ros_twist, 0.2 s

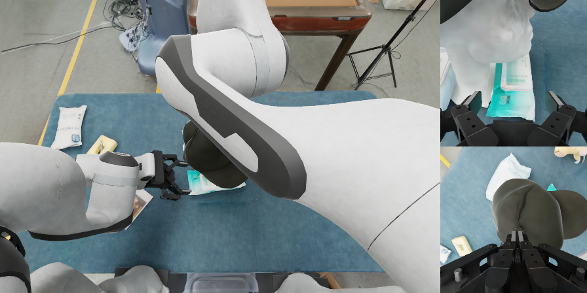R 451 46 355, -1 17 -98, -65 -75 -12, 1. L 343 120 101, 15 -74 -66, -98 -20 0, 85. Camera 130 -7 862, 40 3 -92, 4 -100 -1

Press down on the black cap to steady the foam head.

right_twist: {linear: {x: 0.001, y: 0.002, z: -0.001}, angular: {x: 0.00, y: 0.00, z: 0.00}}
right_gripper: {position: 0.000}
left_twist: {linear: {x: 0.002, y: 0.000, z: -0.005}, angular: {x: 0.00, y: 0.00, z: 0.00}}
left_gripper: {position: 0.085}
